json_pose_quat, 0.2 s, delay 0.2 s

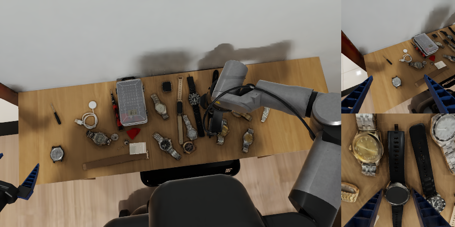R 386 -178 13, 1 1 -100, 23 97 1, 54. L 243 407 261, 74 -31 -59, -38 -92 1, 101. Camera 151 8 1031, 22 -3 -97, -13 -99 0
{"right": {"position": [0.386, -0.178, 0.013], "rotation": [0.003, 0.114, 0.994, 0.003], "gripper": 0.054}, "left": {"position": [0.243, 0.407, 0.261], "rotation": [0.092, 0.876, -0.173, 0.441], "gripper": 0.101}}

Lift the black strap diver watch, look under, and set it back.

{"right": {"position": [0.387, -0.177, 0.039], "rotation": [0.004, 0.113, 0.994, 0.005], "gripper": 0.053}}
